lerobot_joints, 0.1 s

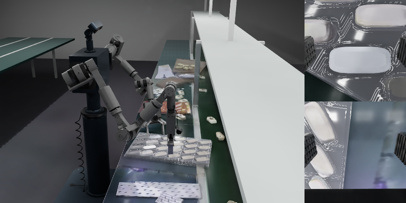R joints -60 79 118 -106 18 139 -2, 461 -419 87, 2 -3 -100, 0 -100 3, 81. L joints 26 112 -34 -77 -37 73 -23, 363 -164 33, 19 -51 -84, -94 -35 0, 81. Camera 504 -1776 834, -9 93 -34, 99 10 0
{"right_j1.pos": -60.3, "right_j2.pos": 79.3, "right_j3.pos": 118.3, "right_j4.pos": -106.4, "right_j5.pos": 18.2, "right_j6.pos": 139.4, "right_j7.pos": -1.8, "right_grip.pos": 100, "left_j1.pos": 25.5, "left_j2.pos": 112.0, "left_j3.pos": -34.3, "left_j4.pos": -76.7, "left_j5.pos": -36.9, "left_j6.pos": 73.0, "left_j7.pos": -23.1, "left_grip.pos": 100}

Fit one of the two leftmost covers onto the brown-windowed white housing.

{"right_j1.pos": -60.3, "right_j2.pos": 79.3, "right_j3.pos": 118.3, "right_j4.pos": -106.4, "right_j5.pos": 18.2, "right_j6.pos": 139.4, "right_j7.pos": -1.8, "right_grip.pos": 100, "left_j1.pos": 25.7, "left_j2.pos": 111.8, "left_j3.pos": -34.5, "left_j4.pos": -76.7, "left_j5.pos": -37.2, "left_j6.pos": 72.6, "left_j7.pos": -22.9, "left_grip.pos": 100}
